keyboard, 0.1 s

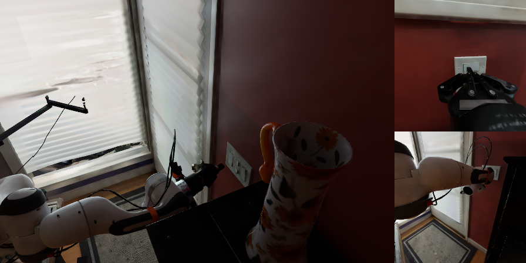R 102 775 788, 81 -11 58, -9 -99 -7, 1. Camera 1178, 0 60 80, 100 -1 0

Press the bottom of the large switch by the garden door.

> x1
